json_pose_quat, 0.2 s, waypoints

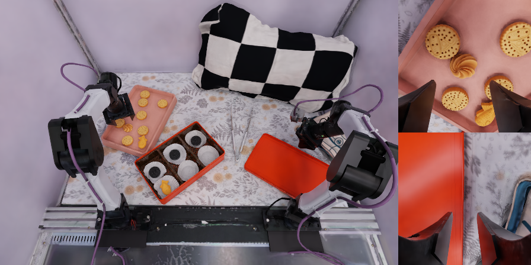R 290 -388 73, 28 42 -86, 84 -54 2, 34. L 397 359 85, 35 15 -92, 39 -92 0, 66. Camera -123 11 857, 51 2 -86, 1 -100 -2
{"right": {"position": [0.290, -0.388, 0.073], "rotation": [0.118, -0.847, -0.464, -0.232], "gripper": 0.034}, "left": {"position": [0.397, 0.359, 0.085], "rotation": [0.037, -0.961, -0.195, -0.190], "gripper": 0.066}}

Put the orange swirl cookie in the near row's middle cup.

{"left": {"position": [0.396, 0.359, 0.085], "rotation": [0.039, -0.962, -0.196, -0.188]}}
